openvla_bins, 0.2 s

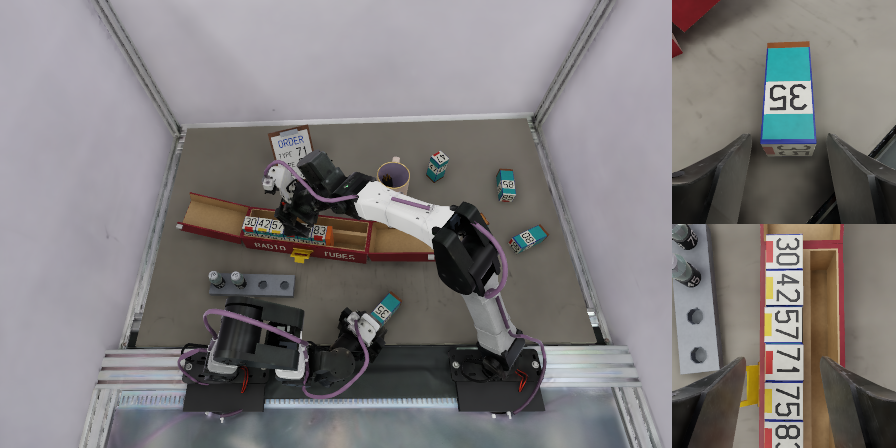R -113 -9 960, -76 22 61, 16 -85 51, 62. L 90 238 946, 67 -52 53, 73 59 -33, 63. Camera 965, -5 -49 -87

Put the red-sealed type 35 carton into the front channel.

107 129 137 132 125 127 173 128 128 126 128 129 129 176
